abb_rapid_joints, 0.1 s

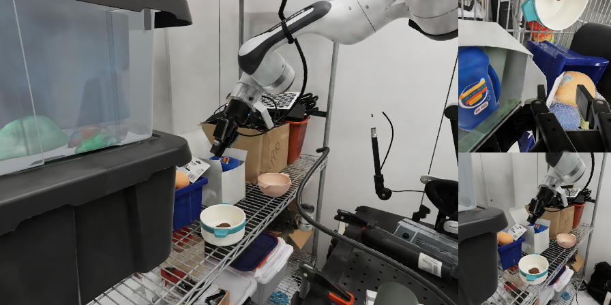R joints -42 49 40 -89 9 129 -34, 715 -16 201, 12 58 -80, -27 80 54, 37. Camera 185 579 453, 60 -74 -30, -78 -63 0
MoveAbsJ [-42.4,49.1,39.7,-88.9,9.4,129.3,-34.0], vmax, fine, tool0;
g_MoveTo 37.3;

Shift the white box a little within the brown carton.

MoveAbsJ [-38.7,48.6,37.9,-83.5,-1.3,121.6,-43.2], vmax, fine, tool0;
g_MoveTo 37.5;
